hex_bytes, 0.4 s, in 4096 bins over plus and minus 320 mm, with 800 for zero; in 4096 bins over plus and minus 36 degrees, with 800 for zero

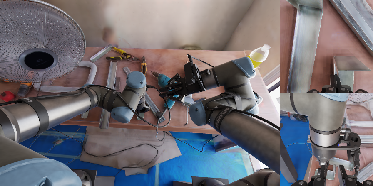R 88 539 316, -83 56 5, 4 -2 100, 22. L -28 739 305, 0 100 -1, 99 0 -15, 1. Camera 764, -2 86 51, 100 3 0

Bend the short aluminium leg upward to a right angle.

800800800800800800BEC803800838800800800FFF
